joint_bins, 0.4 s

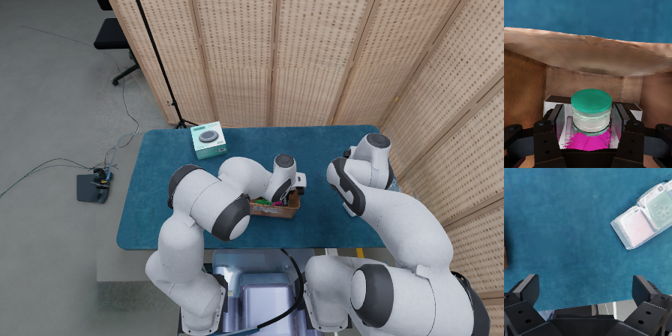R joints -7 -30 -9 -158 -6 128 -46, 341 -347 242, 0 0 -100, -17 -99 0, 85. L joints -35 19 -7 -134 -5 155 11, 383 -118 74, -1 -9 -100, -100 6 1, 46. Camera -107 31 1190, 51 0 -86, -3 -100 -2

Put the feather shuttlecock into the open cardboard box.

128 128 128 128 128 128 128 255 129 98 127 129 127 97 127 149
